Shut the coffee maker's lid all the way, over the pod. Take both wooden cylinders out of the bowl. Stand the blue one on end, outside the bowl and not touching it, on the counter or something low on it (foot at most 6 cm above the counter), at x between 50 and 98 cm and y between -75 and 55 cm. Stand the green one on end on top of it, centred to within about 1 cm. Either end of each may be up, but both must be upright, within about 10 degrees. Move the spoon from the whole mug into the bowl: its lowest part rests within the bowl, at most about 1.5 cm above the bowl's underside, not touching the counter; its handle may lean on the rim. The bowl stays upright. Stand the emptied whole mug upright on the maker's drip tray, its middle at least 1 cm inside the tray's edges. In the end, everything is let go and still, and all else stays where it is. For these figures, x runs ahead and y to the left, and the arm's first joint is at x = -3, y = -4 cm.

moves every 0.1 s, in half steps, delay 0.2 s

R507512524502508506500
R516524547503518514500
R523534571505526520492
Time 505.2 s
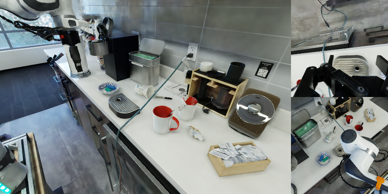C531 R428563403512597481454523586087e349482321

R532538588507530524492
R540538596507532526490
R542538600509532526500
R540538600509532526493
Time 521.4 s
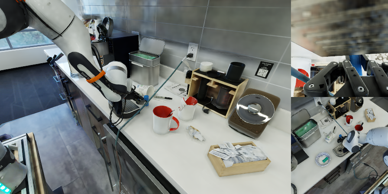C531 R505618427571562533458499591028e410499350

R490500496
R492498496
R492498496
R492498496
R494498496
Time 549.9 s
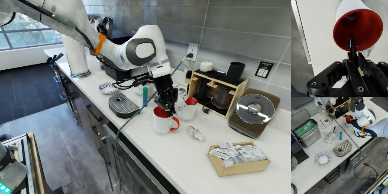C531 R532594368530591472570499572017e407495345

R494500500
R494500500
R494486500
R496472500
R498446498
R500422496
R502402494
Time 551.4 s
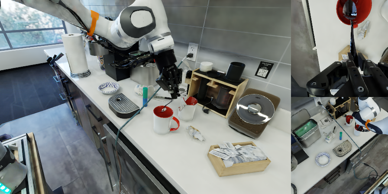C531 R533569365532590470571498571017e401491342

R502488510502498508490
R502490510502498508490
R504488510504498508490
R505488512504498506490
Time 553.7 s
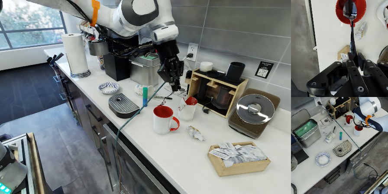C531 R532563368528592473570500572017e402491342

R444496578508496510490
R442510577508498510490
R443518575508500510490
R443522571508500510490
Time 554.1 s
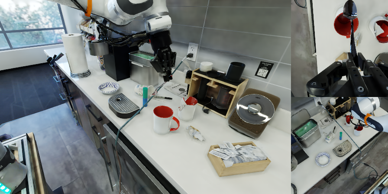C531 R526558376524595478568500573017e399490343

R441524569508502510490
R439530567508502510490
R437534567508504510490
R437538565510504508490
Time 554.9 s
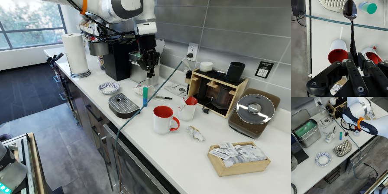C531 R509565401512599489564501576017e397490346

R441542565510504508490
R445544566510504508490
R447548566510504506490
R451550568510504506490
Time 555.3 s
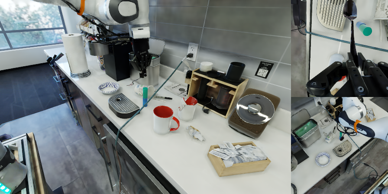C531 R499570411506600493563502578017e397490347

R453554568510504504490
R455556568510504506490
R455558570510504506490
R455560570510504506490
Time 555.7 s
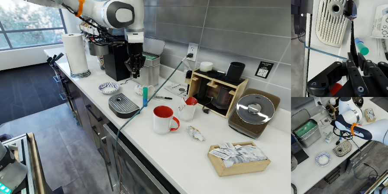C531 R491575420500600498562502579017e396490349

R457560570510504506490
R457562568510506506490
R457562566510506506490
R455564566510506506490
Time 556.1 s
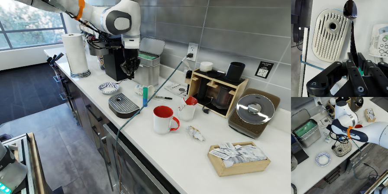C531 R484581429495600502560501580017e397491351

R455566564510504506490
R455568564510504506490
R455570562510506506490
R457572558510506506490
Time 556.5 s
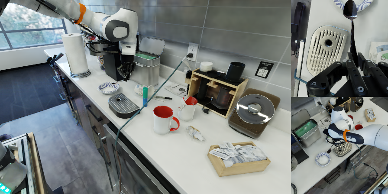C531 R475589440489599507559501580017e398493354

R460572550510506504490
R472558537506506502490
R477554527504504502490
R483548521
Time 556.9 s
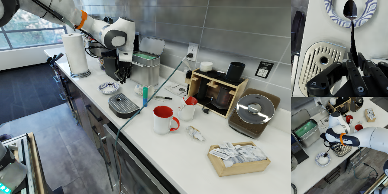C531 R468598448484598512559500581017e400495356

R487542519504504500490
R487542517504504498490
R489540514502504498490
R491536512
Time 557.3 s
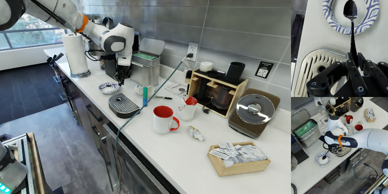C531 R465602450482598513559500581017e401496358

R492534510
R493532512502506496490
R496528510502506496490
R496526508500506496490
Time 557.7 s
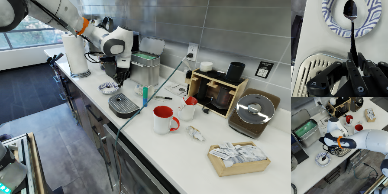C531 R463605452482597513559500581017e401497359

R496524506500506496490
R496524508500506496490
R496524508500506496490
R498522506500506496490
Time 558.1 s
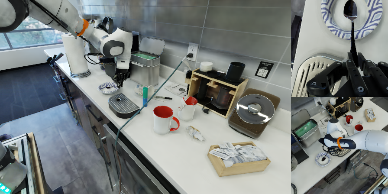C531 R462607452482597514559500581017e401497359

R500520504500506496490
R500518504500506496490
R502518504500506496490
R502518504500506496490
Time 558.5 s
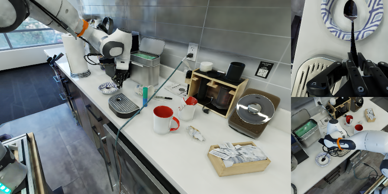C531 R462608453482597514558499581017e401497359

R500516502498506498490
R500510500
R502504498
R506500496
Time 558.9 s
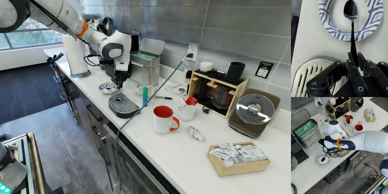C531 R461610454483597515560499580017e401497360

R506498496
R504498496
hold
hold
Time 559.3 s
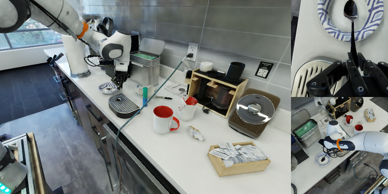C531 R461610453483598514561499579017e401497360

hold
R500498500500498498522
R502498500500498498522
R502498498500500500522
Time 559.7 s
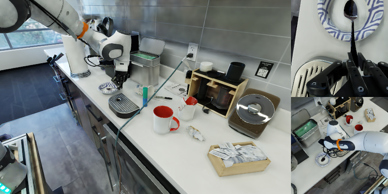C531 R461610453483598514561499579017e401497360

R502498498500500500514
hold
hold
hold
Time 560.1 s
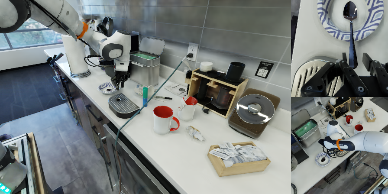C531 R462610453484598514561499579039e401497360

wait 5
R504472494
R508444490
R519426479498492498500
R524416465496486498500
R532424451496478498500
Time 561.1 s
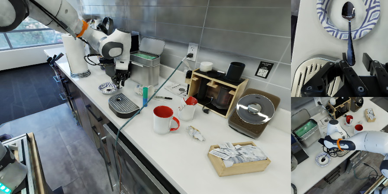C531 R463607453485598515561497579039e400497359

R539436442496474500500
R545452436494472500500
R549462434494472500500
R551468434494472500500
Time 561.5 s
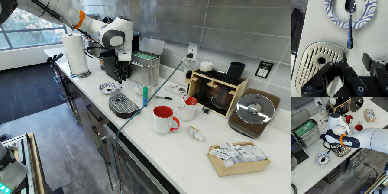C531 R469595447487598512554497584039e398494356

R551470434496472500500
R551472434496472498500
R551474434496472498500
R549476432494470498500
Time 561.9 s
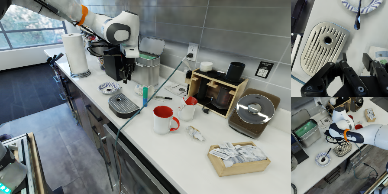C531 R476591438488599509546498589039e399493353

R549476432494470500500
R551480432494470500500
R551482434496470500500
R553484434496470500500
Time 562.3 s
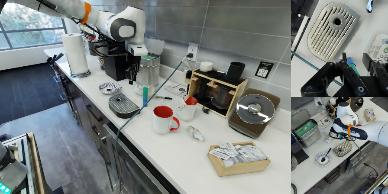C531 R485587428491599505535498594039e400493351

R553488434496472500500
R555490434496472500500
R557494435496470500500
R557498437496470500500
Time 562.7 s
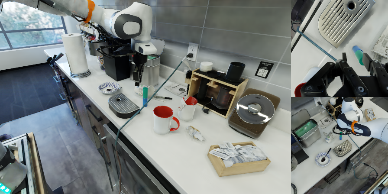C531 R495583416493600502522500598039e402493348

R559502437496470500500
R561506439496470500500
R561510439494470500500
R563516439494470500500
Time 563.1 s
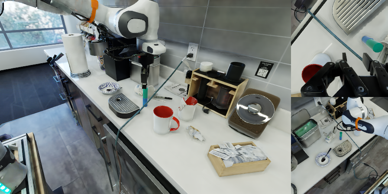C531 R503582405497600499510501600039e403493346

R563520441496472500500
R546520462498478502500
R543526468498480502500
R543530474498480500500
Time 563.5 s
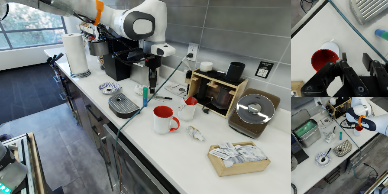C531 R512582395499600496498504600039e406494345

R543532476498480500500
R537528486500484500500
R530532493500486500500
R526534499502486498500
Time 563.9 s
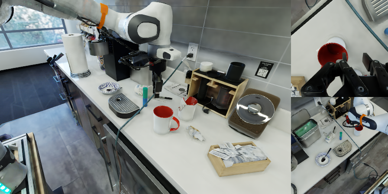C531 R516585389499600494491506599039e408496344

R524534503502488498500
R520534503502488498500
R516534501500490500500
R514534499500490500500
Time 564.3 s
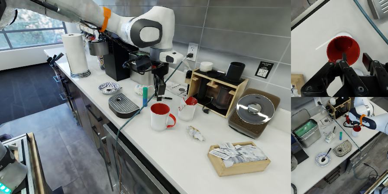C531 R518587388500600494488506599039e410497344

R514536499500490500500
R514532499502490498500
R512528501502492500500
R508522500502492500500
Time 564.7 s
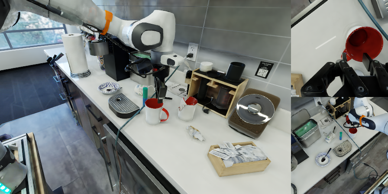C531 R519590387500600493486507599039e411498344

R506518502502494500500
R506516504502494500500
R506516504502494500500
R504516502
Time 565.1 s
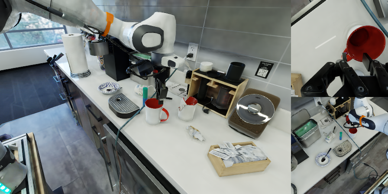C531 R520591387501600493485507599039e412498344

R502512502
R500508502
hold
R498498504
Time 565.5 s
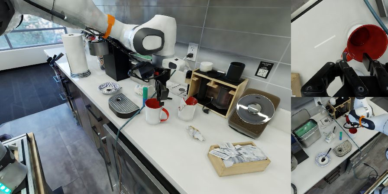C531 R521593387501600494483506598039e413499344

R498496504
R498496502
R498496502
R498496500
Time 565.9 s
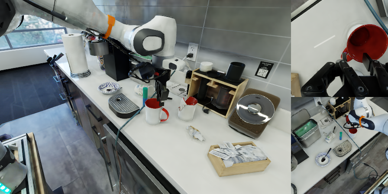C531 R521594387501600494482506598039e413499345

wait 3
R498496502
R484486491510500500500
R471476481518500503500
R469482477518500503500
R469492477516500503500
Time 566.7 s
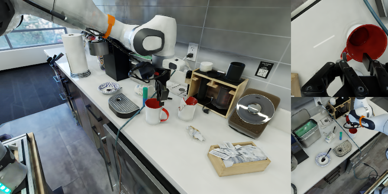C531 R521593387501600495482505598039e413499344

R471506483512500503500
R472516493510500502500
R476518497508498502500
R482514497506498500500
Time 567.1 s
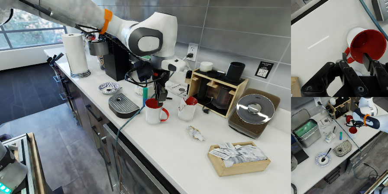C531 R518591384499600503483497598039e409495341

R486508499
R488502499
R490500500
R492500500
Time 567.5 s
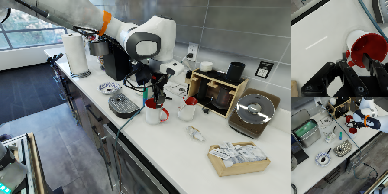C531 R516593383499600505482495598039e408495340

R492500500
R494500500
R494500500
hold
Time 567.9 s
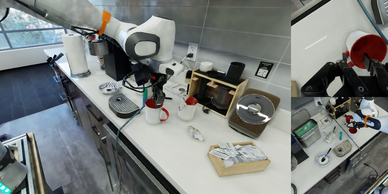C531 R516593383499600506482494598039e408494340

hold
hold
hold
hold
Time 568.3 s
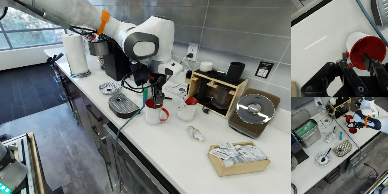C531 R515593383499600506482494598039e407494339

R502514500500500500496
R502528500
R502540500
R504546500
R506544500
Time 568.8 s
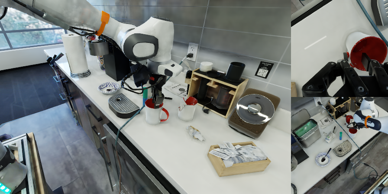C531 R515594383499600506482494598035e407494339

R508542502
R510536502
R510530502
R510524502
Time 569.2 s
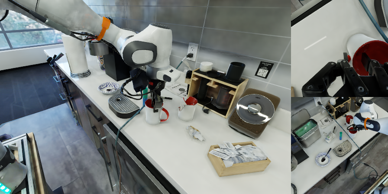C531 R514599383499600506482494598035e408494340

R510520502
R510514502
R510512502
R512510503
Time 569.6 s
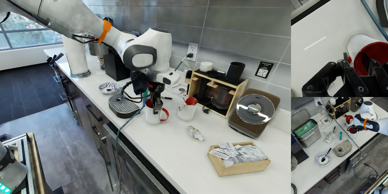C531 R514601383499600506482494598035e408495340

R510510502
R510510502500500502464
R510508502500500502464
R510502502500500500467
R510498504500500500478
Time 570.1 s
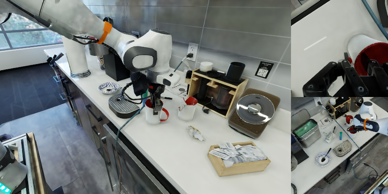C531 R514603383499600506482494598032e409495340

R508496502500500500488
R504496502500500500494
R502496500500500500494
R500496500500500502494
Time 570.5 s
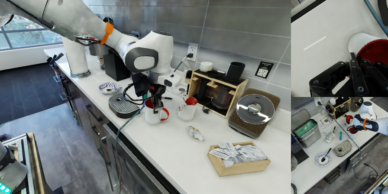C531 R515604383499600507482493598006e410496340

R498496500
R498496500
R496496500
R496496500
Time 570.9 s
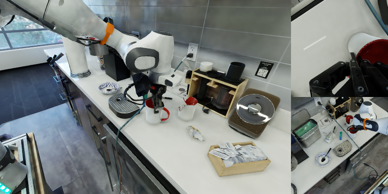C531 R516604383499600507482493598006e411496340

R496482500
R496468500
R498444500
R498424500
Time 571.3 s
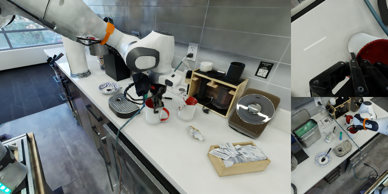C531 R516603383498600506482493598006e411496340

R496410498
R492400498
R490398498
R490400498
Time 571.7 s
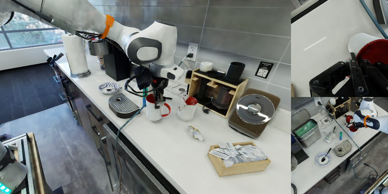C531 R517595383498600506482493598006e410496340

R490428500
R490456500
R490480500
R492492500
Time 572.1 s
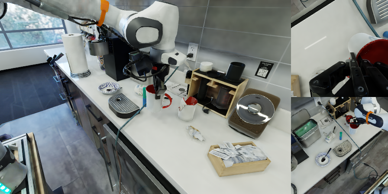C531 R517584383498600506481494598006e407494339

R492494498
R492494498
R492494500
R492494500
R492494500
R492494498
R492498498
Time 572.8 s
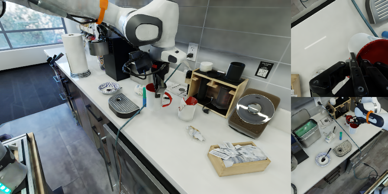C531 R516581383498600507481493598006e406493339

R494500498
R496502498
hold
hold
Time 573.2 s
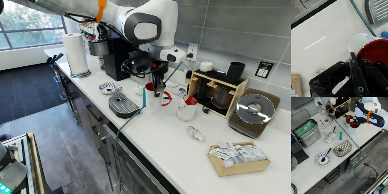C531 R515581383498600507482493598006e405493339

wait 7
R487484513500496498494
R471468523500490498494
R446466536500486498494
R428472543498484498494
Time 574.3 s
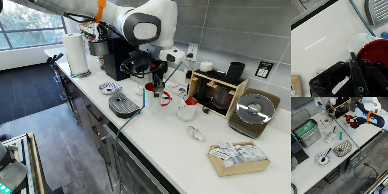C531 R515581383498600507482493598006e405492339

R414486544498482500494
R408498544498480500494
R410508542498480500494
R414514542498480498494
